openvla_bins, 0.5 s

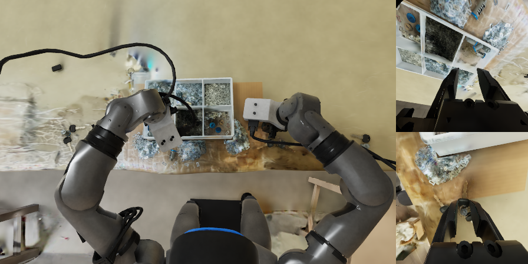R 176 -18 681, -19 18 97, 18 -96 21, 20. L -92 -40 643, -1 6 100, -91 41 -3, 34. Camera 701, -6 -21 -97

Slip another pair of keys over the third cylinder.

128 127 136 128 128 128 0 128 128 128 128 128 128 105
